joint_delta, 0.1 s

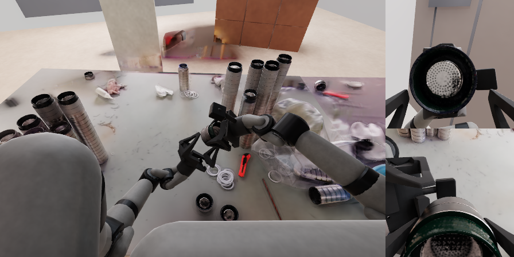R joints -8 42 -29 -128 -1 32 -46, 485 2 303, 26 73 -62, 96 -19 18, 68. L joints -2 16 -19 -65 80 60 -84, 464 13 293, 38 -61 69, -3 74 67, 88. Torso joints 720. Base. Camera 64 62 771, 69 0 -72, 0 -100 0

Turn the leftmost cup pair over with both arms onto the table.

R458504486471506602496482 L509541501489463470482501
